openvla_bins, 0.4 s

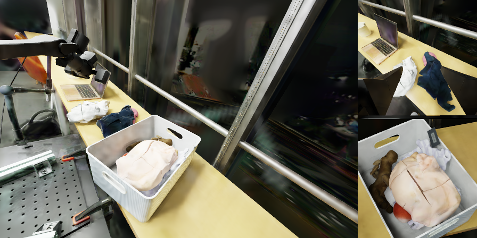R -411 -195 712, 0 19 98, 96 28 -5, 84. Camera 545, 22 -85 -48

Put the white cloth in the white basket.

69 163 163 98 100 118 247
